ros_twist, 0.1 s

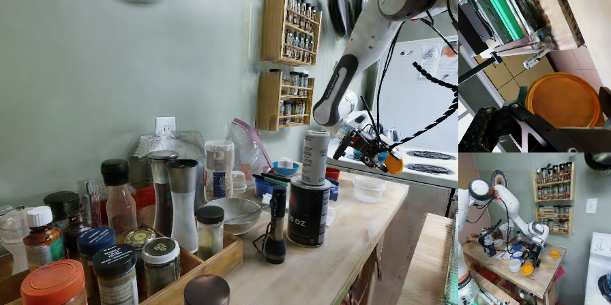R 263 -277 96, -85 -3 -52, 47 -48 -74, 79. Camera 110 721 313, 68 -70 -22, -72 -70 2

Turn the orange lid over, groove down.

twist: {linear: {x: 0.000, y: 0.000, z: 0.000}, angular: {x: -1.68, y: -0.02, z: -1.06}}
gripper: {position: 0.055}
